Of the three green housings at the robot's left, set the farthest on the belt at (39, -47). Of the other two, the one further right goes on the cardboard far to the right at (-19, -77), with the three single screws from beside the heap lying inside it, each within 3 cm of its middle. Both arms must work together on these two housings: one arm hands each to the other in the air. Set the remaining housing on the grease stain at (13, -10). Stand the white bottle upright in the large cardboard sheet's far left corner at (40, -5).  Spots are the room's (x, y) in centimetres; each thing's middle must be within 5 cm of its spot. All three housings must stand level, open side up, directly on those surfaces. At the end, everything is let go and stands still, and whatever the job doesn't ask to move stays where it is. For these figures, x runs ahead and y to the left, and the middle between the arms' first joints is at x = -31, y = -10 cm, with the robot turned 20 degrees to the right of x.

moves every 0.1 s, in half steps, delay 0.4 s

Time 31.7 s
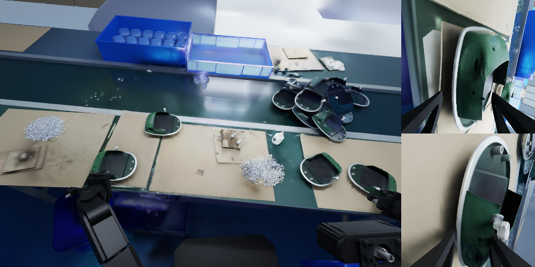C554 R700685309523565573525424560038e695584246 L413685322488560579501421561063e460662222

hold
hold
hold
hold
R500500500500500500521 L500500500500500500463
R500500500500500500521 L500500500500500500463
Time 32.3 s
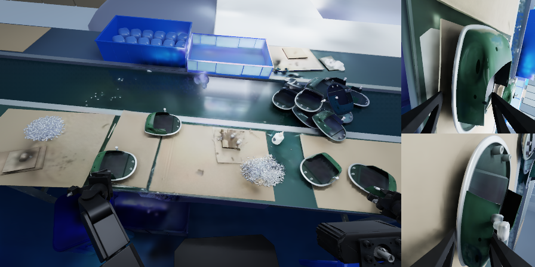C554 R700685309523565573525424560038e695584246 L413686323488561579502421561063e460662223

R500500500500500500516 L500500500500500500475
R500504496 L500500500500500500489
R500504496 L500500500500500500489
R500504496 L500500500500500500489
R500504496
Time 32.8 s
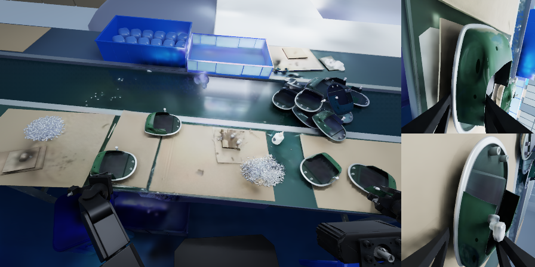C554 R700684310523564573525424559057e695583246 L413686323489561579502421561038e460662223

R498504496
R500502498
R500502498
hold
R495488486 L502476500
R491474472 L504452500
R474460451 L526440499
R465446444496494502500 L546432502504504506490
R441456471494484504508 L572448506506508506490
R430472494492478504508 L580472500506508504490
R425474520498472504505 L590494497504508500490
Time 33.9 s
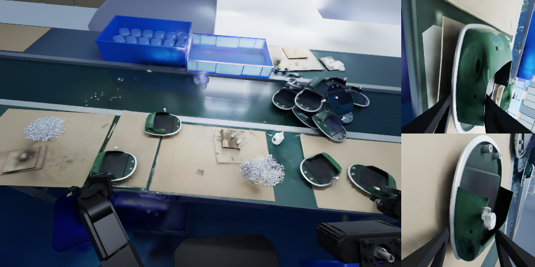C554 R700680307525562575525421556057e694580248 L414683322488564576498423564038e460662223

R426478528498474502500 L587504488500508500490
R432472539502474500500 L583500488500506502490
R430470543502474502500 L581494490502506502490
R430474539500474504500 L587494490502506500490
R430468545504472504500 L583496488500506502490
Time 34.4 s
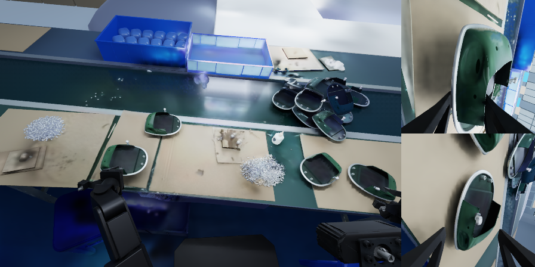C554 R688673304513565575516424563064e693570253 L429676325491561579503421561038e464665223

R432468545504472502500 L583494488502506502490
R430470543504474502500 L585494490502506500490e553516487
R426470544504474504500 L587496488502506500490e555516489
R424472542504474504500 L589496490502506498490
R424476540504474504500 L585496486502506500490
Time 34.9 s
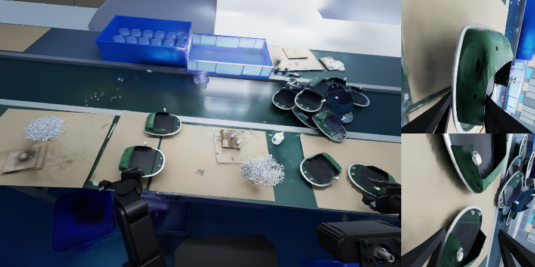C554 R672669313494566575499425566064e692568252 L449676324492561579506421562038e474669221

R424476542504474506500 L581496486502506500490
R424472544506474506500 L583498486500506498490
R426472544506474504500 L585496488500506498490
R424472544506474506500 L583494488502506500490
R424470546508476506500 L583494486502506498490
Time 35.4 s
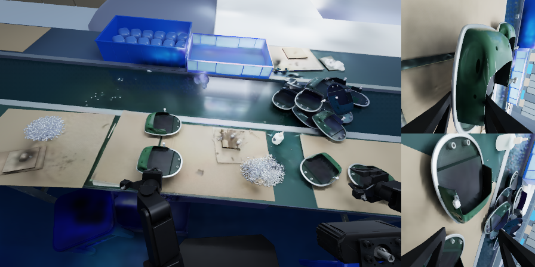C554 R658666321479567571485426565064e693572248 L466676324495561579509421561038e483671221

R426472544506476504500 L583498484
R426474540504474504500 L583496486502504498490
R426478538504474504500 L585496488502506498490
R428488534502474504500 L583498486500506498490
R430488535502474504500 L573510486
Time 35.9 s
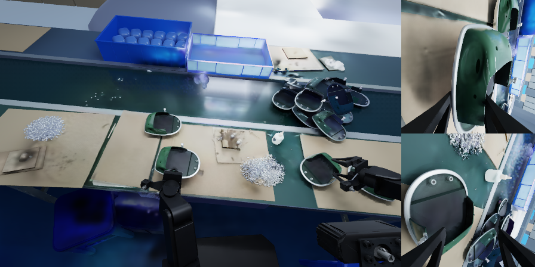C554 R641662331462566564470425559064e694593243 L486676324497561579511422561038e494673220

R436490537502476502500 L567524485500504498490
R440490537500476500500 L541544484e514496463
R436490537500474502500 L519558485496502498490e494494464
R436490539500474502500 L505550484496502498490
R440494537500476500500 L493542482494500500490
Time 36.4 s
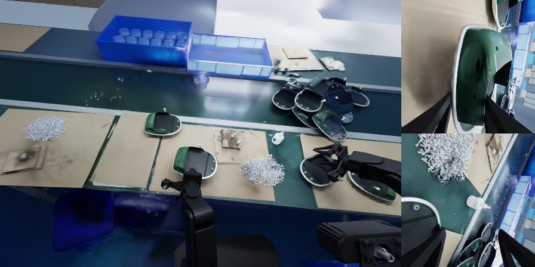C554 R624659338447565555459424550064e690608251 L502675324500559581514420559038e503674219

R438494537500476500500 L497526486496500498523
R438494535498476500500 L493512488496498500523e477498489
R440494537500476500500 L493508488496498500518e472498491
R440494537500476500500 L491504490
R442494537498476500500 L499488478
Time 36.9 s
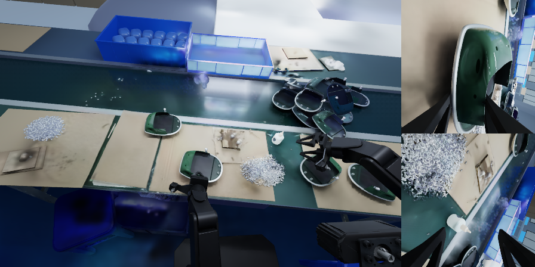C554 R607656347435564540448424538064e682615268 L507684324502559580514420559042e504673215

R440492539500476500500 L502476466
R442494539500478500500 L501460448
R444496537498478500500 L495452440e474490461
R467500524498488500500 L494460458e471492471
R469498526500488500500 L482452491504496504506
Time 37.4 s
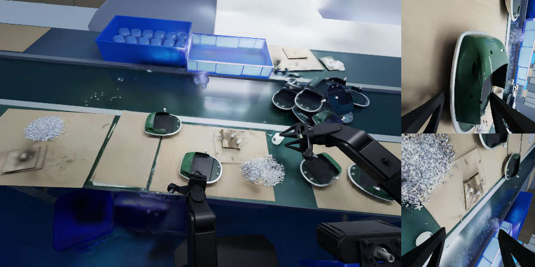C554 R591654356427564524441423525064e673617283 L506683321501560580513421559059e501673214

R459498526500480498500 L475448513500492504506
R470498531500488498500 L481446523506494504500
R455490528500484500500 L474440543512494507500
R455496528498480498500 L470460539504492506500
R450496542500480498500 L461462556504490508500
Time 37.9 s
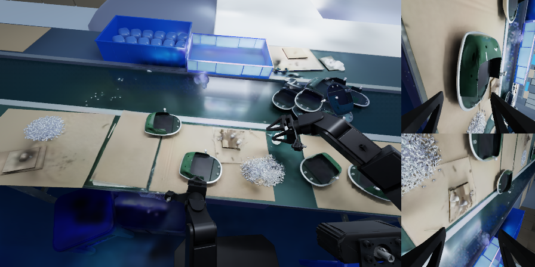C554 R581654361424564512438423516064e664616295 L504677313499563577512423563063e498672212

R438490539500478500500 L457466564506490508500
R469500524498490498500 L457488560500490506500
R499506516 L451500556498488508500
R510504503 L447500559500486508500
R514506503 L447504557498486506500e503494552
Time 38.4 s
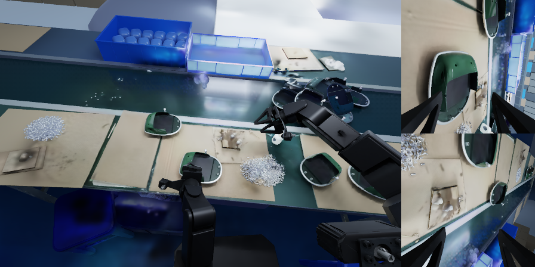C554 R566651368423563495436423502064e651613306 L497664325491558581512420559064e494673229

R512504501 L447506557498488506500
R512504501 L457506562498488504500
R510502503 L461510560498490504500
R504502500 L457508560498488504500
L457514556498488502500
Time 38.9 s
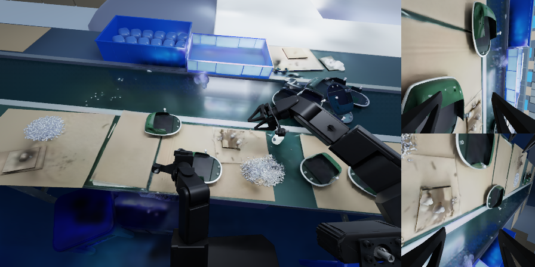C554 R563651369423563494436423502064e646612310 L487663337479558579511421560064e493672242

L457516558498488502500
L461526556498488502500
L465534554498488502500
L482532531496492498500
L487536525496494498500
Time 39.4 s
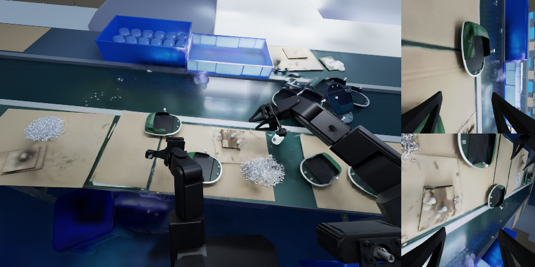C554 R564652370423564495436423503064e647612310 L475663353468555577510421561064e492670254

L485530527498494500500
L485536527496494498500
L493522518
L493522512498496498500
L493518514
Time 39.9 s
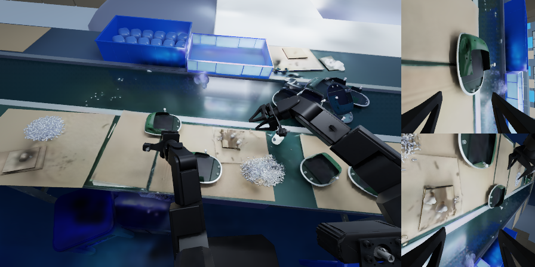C554 R565652370423564495436423503064e647612309 L469668362462554575509421561064e494668260

L495520514498496496500
L495516514500496496500
L495514514500496498500
L496516510e492496508
L496514510500496498500e488496507
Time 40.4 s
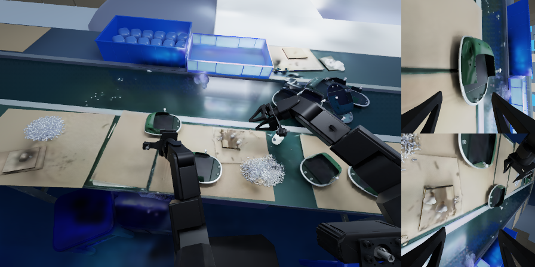C554 R565652370423564495436423503064e647612309 L466673366459554573509422562064e494667262

L492510508
L494504506
L494500504
L494496504
L494496504
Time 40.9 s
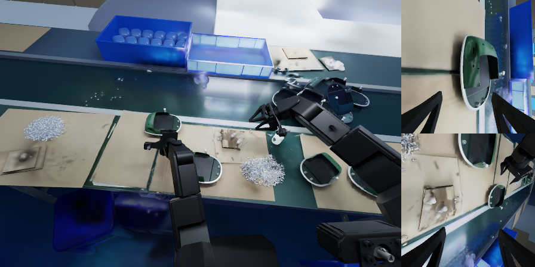C554 R565652370423564495436423503064e647612309 L466676368458554573506422562064e495667263

L494496504
L494496504
L494498502
hold
hold
hold
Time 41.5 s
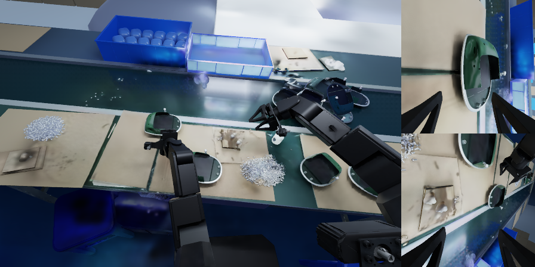C554 R565652370423564495436423503064e647612309 L466676369457554573506422562064e494667264

hold
L496506510500498500500
L491512522500496498500
L486522537500494496500
L482528539500492498500
L489530525496494496500
L493530518496496496500
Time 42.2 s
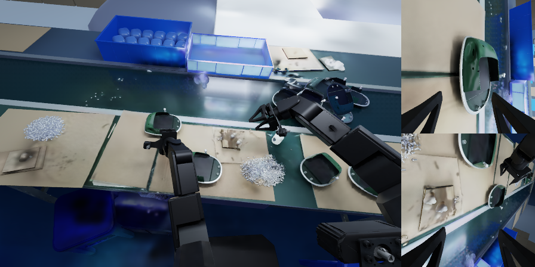C554 R565652370423564495436423503064e647612309 L465677370457554573506422562064e494666265

L491524518
L491522518
L492516510
L488514505
L486510507
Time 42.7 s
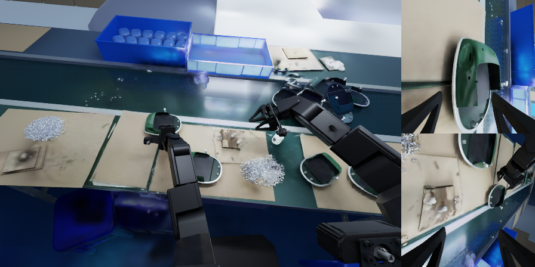C554 R565652370423564495436423503064e647612309 L462681378454553571504421561064e494663271

L488510509e484492509
L488510509e482492509
L484510507
L496508510
L502504506
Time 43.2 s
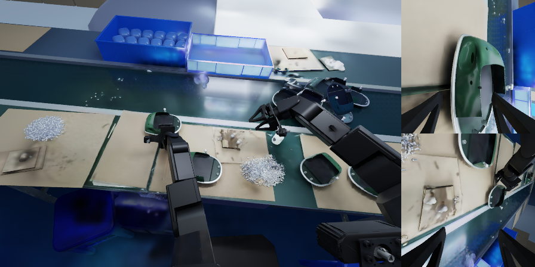C554 R565652370423564495436423503064e647612309 L461684381455554571502421561064e492662274

hold
hold
hold
L502500500500498498462
L502500500500498498462
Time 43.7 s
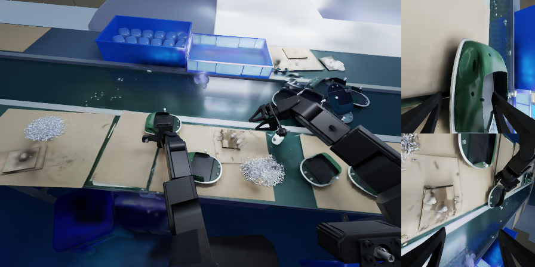C554 R565652370423564495436423503064e647612309 L459685383454554570502421562064e490660275

L502500502500500500474
L504500502500500500489
L502500500500500500489
L500500500500500500489
hold
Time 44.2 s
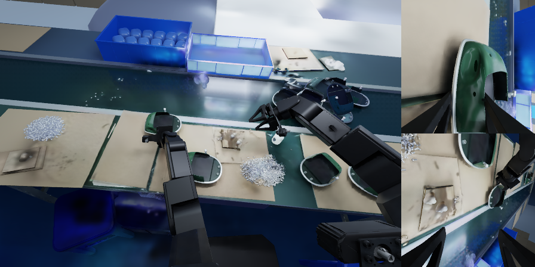C554 R565652370423564495436423503064e647612309 L458685383454554570502421562039e490660275

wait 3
L500476500
L502452500
L522436497502516500490
L542422500508532502490
L548434494510538506490
L539468480506538508490
L545498472500538506490
L553498475500540504490
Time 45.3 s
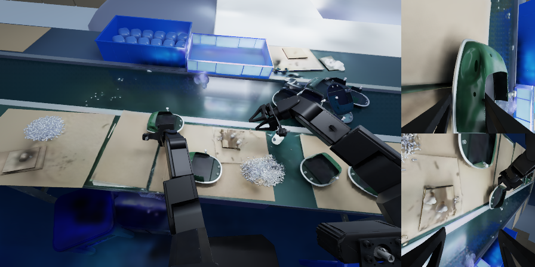C554 R565652370423564495436423503064e647612309 L465677384465557574506422562039e488660275

L559484483502540502490
L555478485504540504490
L555482483504542504490
L557490479502542504490
L557494477500540502490
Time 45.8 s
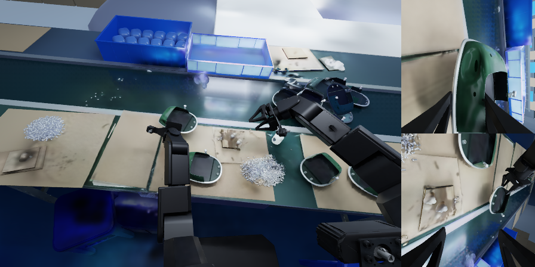C554 R565652370423564495436423503064e647612309 L476673382488555583526421556039e479660270

L559492479502540502490
L559490479502542502490
L557492479500542502490
L555490483502540502490e482490503
L557484485502540500490e488488509
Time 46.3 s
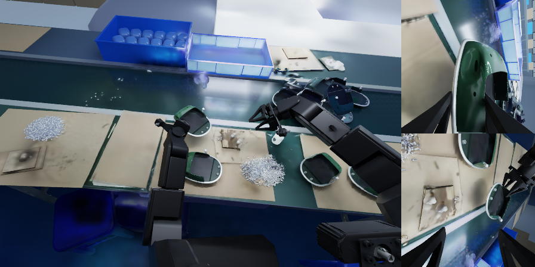C554 R565652370423564495436423503064e647612309 L492668380521553582546421540039e470657269

L557482489502540500490
L554480493502540502490
L548482494502538502490
L550486493502538502490
L530492496500522502490
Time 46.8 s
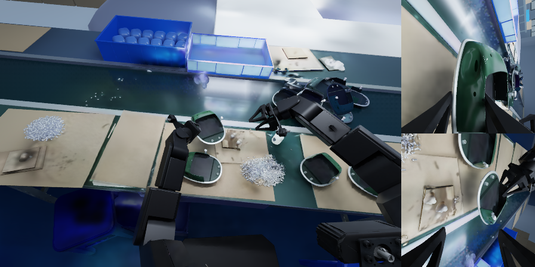C554 R565652370423564495436423503064e647612309 L507666375548553570556420522039e465655269

L524494497500520502490
L528492493500524500490
L530490498500522500490
L518490499502514500490
L518494497500512500490
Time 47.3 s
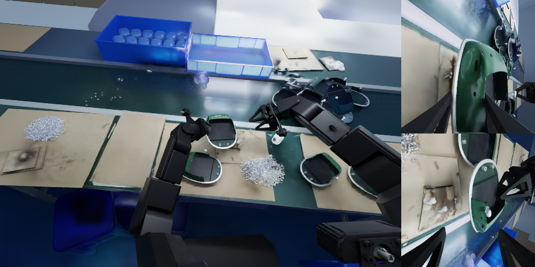C554 R565652370423564495436423503064e647612309 L519663373566553553561421503039e463650275

L520494495500514500490
L520492499502512498490
L516490501502510498490
L516494497500512500490
L518494497500512500490
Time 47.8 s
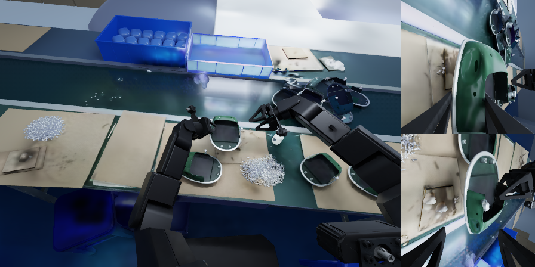C554 R565652370423564495436423503064e647612309 L524663371573554543561421494039e463647278

L518490499500510498490
L514492501
L512494501
L512494499
L512494499
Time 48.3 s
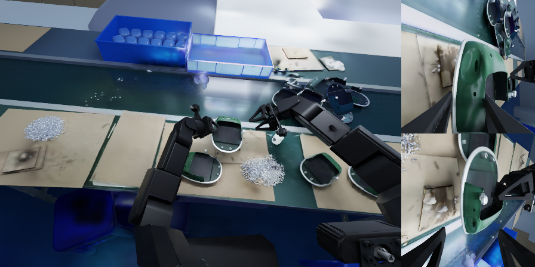C554 R565652370423564495436423503064e647612309 L527662371576554536561422488039e463646281

L514492499
L510494499
L506494500
L500498500
hold
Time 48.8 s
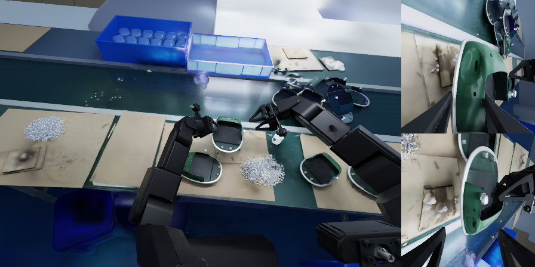C554 R565652370423564495436423503064e647612309 L527662371577554535561421488039e463645282

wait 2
R488512501
R476524501498500498500
R468532498
R460530496498500498500
R462528494
R476524493
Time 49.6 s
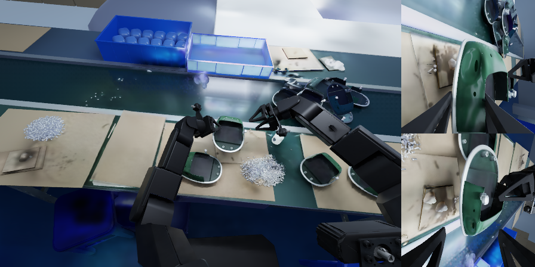C554 R565652370423564495436423503064e646612310 L528661371577553535560421488039e464645282

R482522495
R480518495
R478520495
R476520493
R478520493
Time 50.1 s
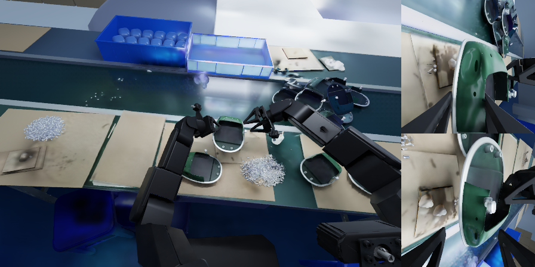C554 R560657371424565496435424504064e642614311 L528661371577553535560421488039e464645282

R480518493
R482516493
R488510493
R490508496
R490506496
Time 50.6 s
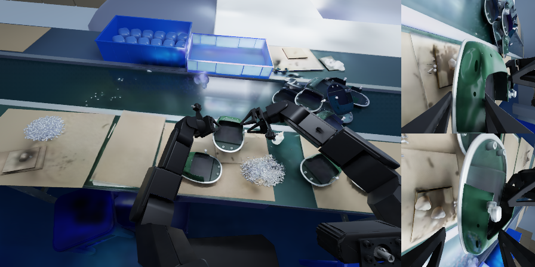C554 R557659371424565496435424504064e640615312 L528661371577553535560421488038e464645282

R490506496
R490506494
R492506494
R496504496
hold
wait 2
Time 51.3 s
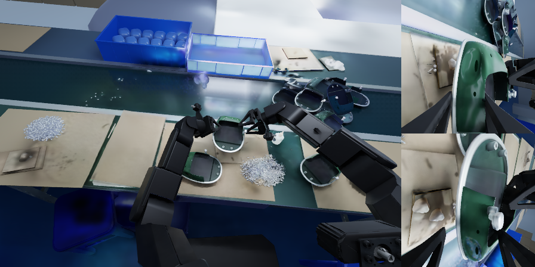C554 R556660370424565495435424504064e639615312 L528661371577553535560421488038e464645282

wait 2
R500500500500500500462
R500500500500500500462
R500500500500500500475
R500498500500500500488
R500498500500500500488
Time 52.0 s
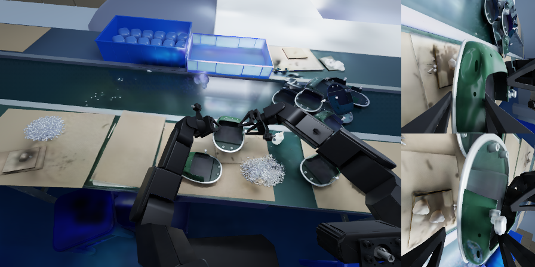C554 R555661370424565495435424504058e638616312 L528661371577553535560421488038e464645282

R500500502500500500488
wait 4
L500500500500500500528
L500500500500500500528
R500500500500502500490 L500500500500500500521
R500498500500500500490
R500496498500500500490
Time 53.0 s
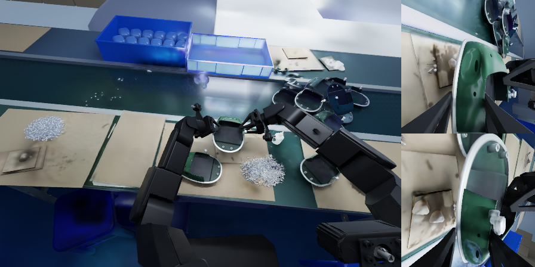C554 R555661370424565495435424504038e638616312 L528662371577553535560421488041e464645282

hold
hold
L488490493
L475480489
L463466478504502500500
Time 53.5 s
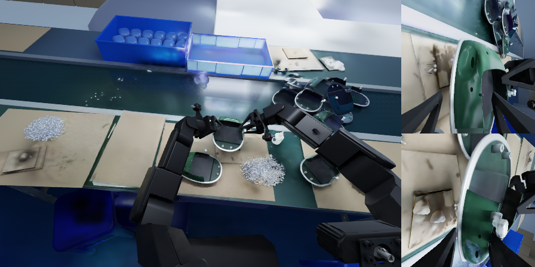C554 R555662370425566495434425505038e638616312 L528662371577553535560421488064e464645282

L443460475508502502500
R505500510500508502490 L457472472520510505506
R513502523500520500490 L482492465528518505506
R520504535500532502490 L502516462526520507500
R520502541500536504490 L506522466528520509500
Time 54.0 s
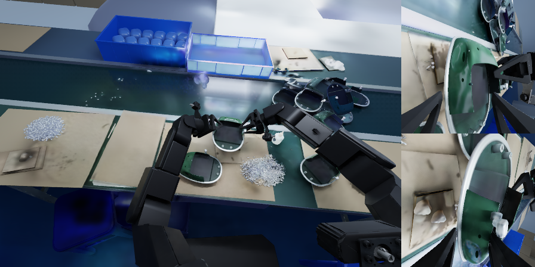C554 R555662370425566495434425505038e638616312 L525656369578553534560421485064e461644280

R526502543500538504490 L505522472530520509500
R530502546500540502490 L509526472528520509500
R530504546500542502490 L509532474526520509500
R526504543500540504490 L511534477524520509500
R522504543500538504490 L507538482523518511500
